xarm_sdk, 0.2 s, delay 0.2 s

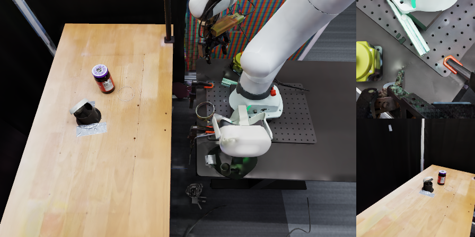R 126 -157 119, -31 34 -89, 75 66 -1, 84. Camera 248 536 884, 3 -45 -89, -100 -8 0
arm.set_servo_cartesian([126.3, -157.0, 119.4, -179.5, -27.2, 131.1])
arm.set_gripper_position(849)

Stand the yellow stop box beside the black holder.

arm.set_servo_cartesian([84.4, -199.1, 118.1, -179.8, -25.8, 115.6])
arm.set_gripper_position(850)
